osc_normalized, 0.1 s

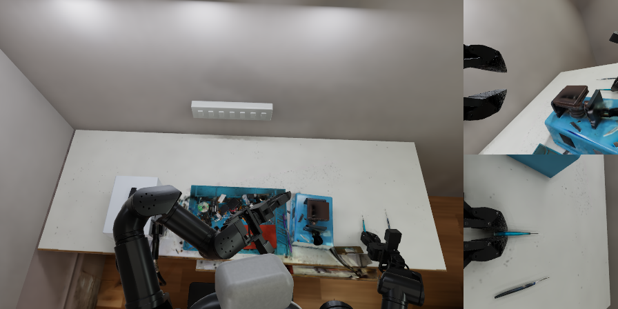R 373 -529 12, 68 3 -73, 0 -100 -4, 8. L 437 -140 298, 63 -69 -35, 9 51 -86, 29. Camera 65 32 1353, 45 3 -90, 5 -100 -1

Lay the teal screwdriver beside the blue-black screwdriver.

[0.000, 0.000, 0.000, -0.003, 0.009, -0.001, 0.58, 0.000, 0.000, 0.000, 0.000, 0.000, 0.000, 0.37]
